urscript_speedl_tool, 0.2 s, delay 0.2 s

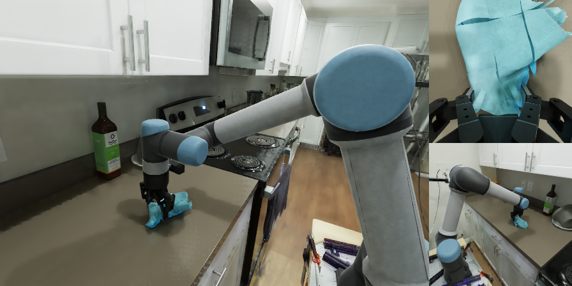R -156 453 560, 0 100 0, 83 0 -56, 55. Camera 480, 2 34 94, 100 -7 0

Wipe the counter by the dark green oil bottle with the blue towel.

speedl(in_tool([-0.058, 0.008, 0.000, 0.00, 0.00, 0.00]), a=5)
rq_move(111)
